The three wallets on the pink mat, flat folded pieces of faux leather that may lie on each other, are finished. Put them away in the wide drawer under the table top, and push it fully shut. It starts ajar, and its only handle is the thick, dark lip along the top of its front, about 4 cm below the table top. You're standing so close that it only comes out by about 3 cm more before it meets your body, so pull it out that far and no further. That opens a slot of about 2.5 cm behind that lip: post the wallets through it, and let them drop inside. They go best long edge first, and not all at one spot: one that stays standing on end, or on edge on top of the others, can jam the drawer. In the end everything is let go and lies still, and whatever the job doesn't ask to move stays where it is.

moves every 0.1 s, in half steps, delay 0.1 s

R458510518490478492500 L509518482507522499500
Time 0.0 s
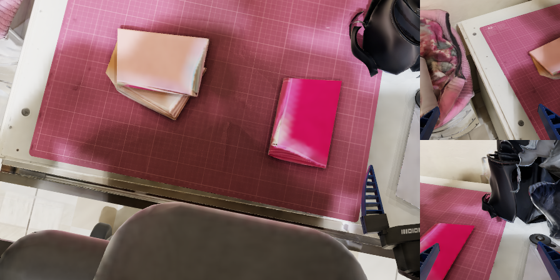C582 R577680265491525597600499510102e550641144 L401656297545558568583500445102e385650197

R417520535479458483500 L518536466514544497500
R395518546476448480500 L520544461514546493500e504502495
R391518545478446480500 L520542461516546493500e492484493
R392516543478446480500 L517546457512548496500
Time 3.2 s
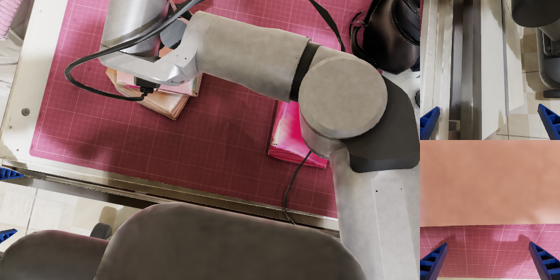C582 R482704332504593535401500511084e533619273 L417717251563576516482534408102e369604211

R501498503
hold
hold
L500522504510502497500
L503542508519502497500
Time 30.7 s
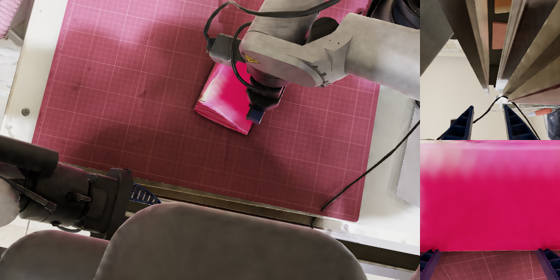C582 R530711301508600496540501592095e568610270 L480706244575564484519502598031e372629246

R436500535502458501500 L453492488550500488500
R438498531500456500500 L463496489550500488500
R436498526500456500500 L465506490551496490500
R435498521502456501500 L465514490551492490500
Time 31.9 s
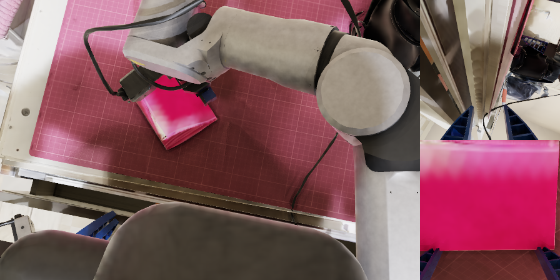C582 R493711308507600505442500581095e538613274 L463709243569526568500407536031e381635192

R447500472499452502500 L500508500551476503500e590574442
R450500469500452500500 L500508500551476503500e599580458
R452500463500452500500 L499508502529484503500
R455498462500452500500 L501506503506496502500
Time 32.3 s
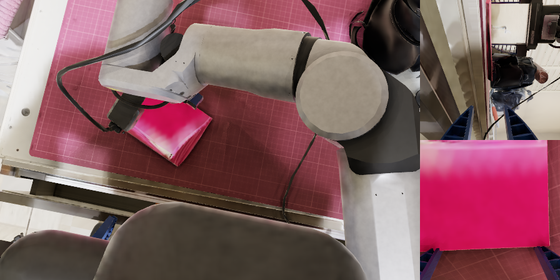C582 R483711303505600507417500556095e533613273 L462710243556501583499400501031e397649182

R467498469500464500500
R479500478499478502500
R489500489500490500500
R495500496
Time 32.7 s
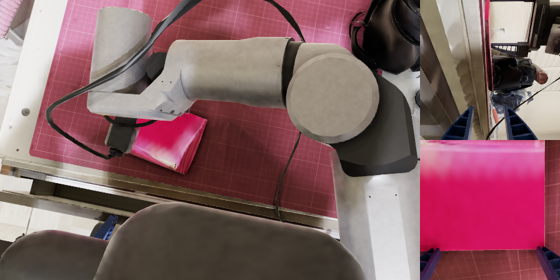C582 R477711297503600508407500536095e531612273 L462711244555500584500400500031e398650182

hold
hold
hold
R524500499
R549500496500504500500
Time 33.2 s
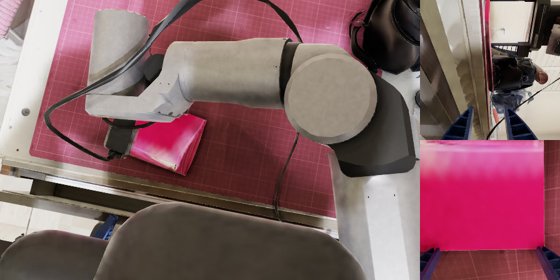C582 R477711297503600508406500535095e531612273 L462711244555500584500400500031e398650182

R533502481
R499502465
R481500456499486502500
R477500454500474500500
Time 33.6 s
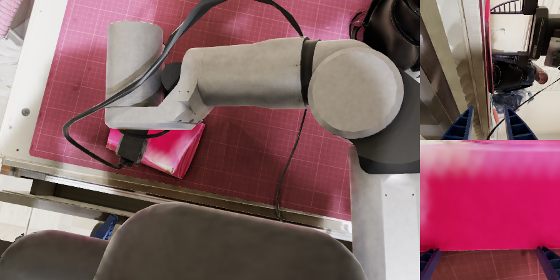C582 R481711293503600508407500536095e536610274 L462711244555500584500400500031e398650182

R479500451498462499500
R479500451498454499500
R483500452500454500500
R486502449499456502500e506508500
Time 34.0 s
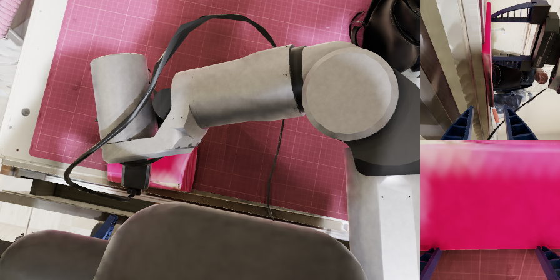C582 R477711283501600508400500509095e534610274 L462711244555500584500400500031e398650182

R492502460500468500500e508512501
R497500471497480501500
R498500484497488501500
R500500494
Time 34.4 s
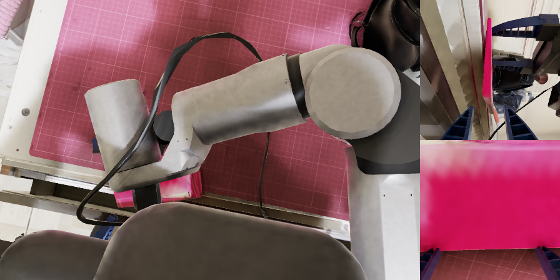C582 R475711277499600508401500487095e535610274 L462711244555500584500400500031e398650182

R498498510
R498496521
R494460541
R492424553
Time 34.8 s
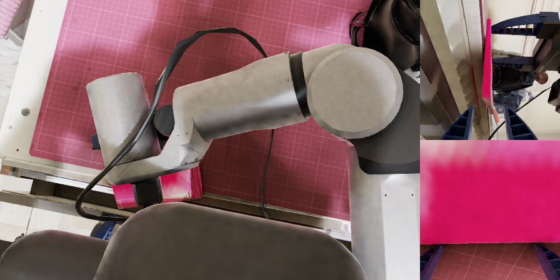C582 R475709279499600507401500486095e535610274 L462711244555500584500400500031e398650182

R492442542
R495482517
hold
hold
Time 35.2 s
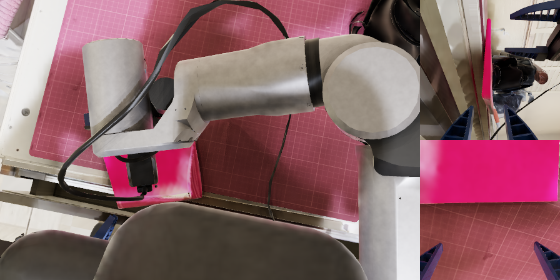C582 R474701285498600508401499486095e536606274 L462711244555500584500400500031e398650182

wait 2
L515500521500508500500
L528500542500518500500
L533496548503518499500
L531496541503514499500
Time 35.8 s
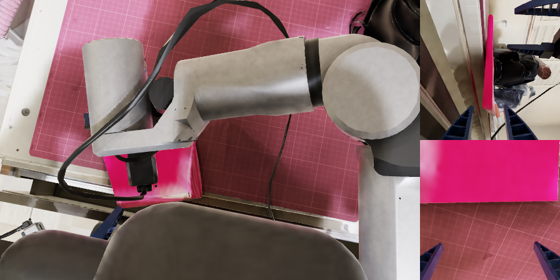C582 R474701285498600508401500486095e536606274 L466711249561501579501400501031e396651185

L523496529501508498500
L514496519
L508500507501500498470
L503500503501500498470
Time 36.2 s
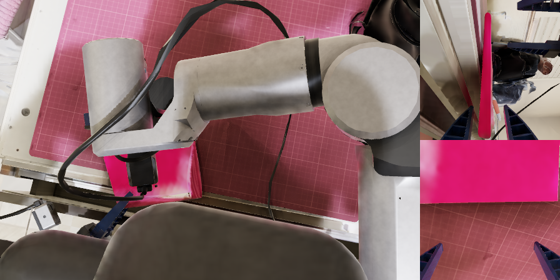C582 R474701285498600508401500486095e536606274 L470711254565500576500400500024e394653189

L499500502498500499484
L500500500498500499494
L500500500500500500494
L500500500500498500494
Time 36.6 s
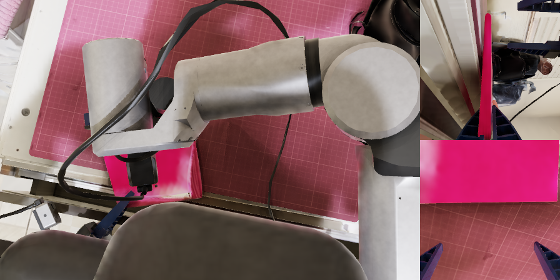C582 R474701285498600508401500486095e536606274 L470711254566500576500400500007e394653189

L500488496
L499476493
L496468483
L493466475
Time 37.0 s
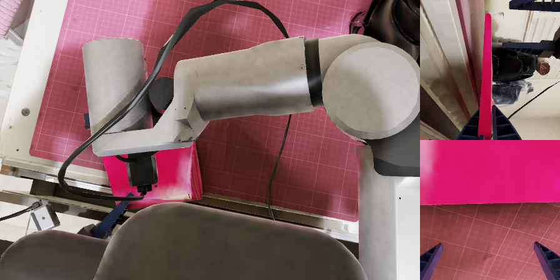C582 R474701285498600508401500486095e536606274 L470707253565500576500400500007e393651188

L496480483
L500492494
hold
hold
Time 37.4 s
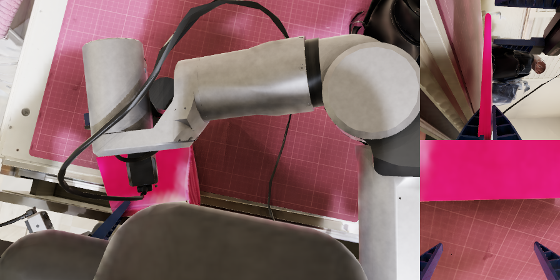C582 R474701285498600508401500486095e537606274 L469704250565500576500400500007e391647186

hold
R530496510500500500507 L485488483477514497494
R560492522500500500507 L469478466455526495494
R573490527 L463472463449530497494
R569490526 L467472469449528497494
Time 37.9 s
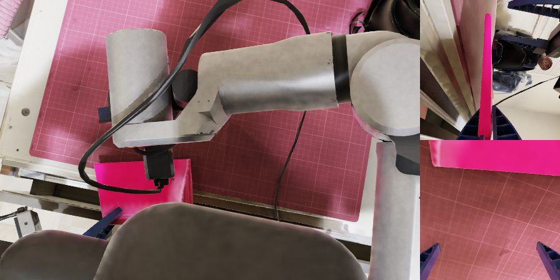C582 R482700288499600508401500486101e544604274 L465701246574514566499402522007e381636193

R569490526 L469474481448526494494
R572490525 L469478485448526496494
R542494513 L472488495448522496494
R512498503 L475496498446518495494e488442605
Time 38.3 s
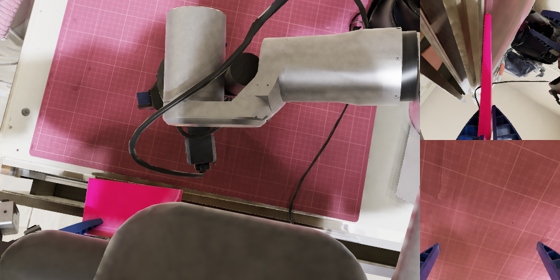C582 R496698293499600508401500486101e556602273 L458697242585533542503419559007e368617215

L479506504445516497494
L484514508447514498494
L487520516451512499494
L487526523454510503494
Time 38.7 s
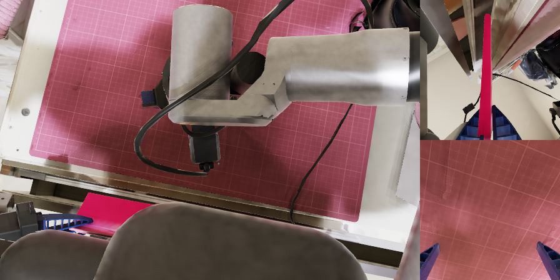C582 R496698293499600508401500486101e557602273 L454699242589543516507452587007e367608233

L483524532457510504494
L478524539461510506494
L475516542462510513494
L475508542462510519494
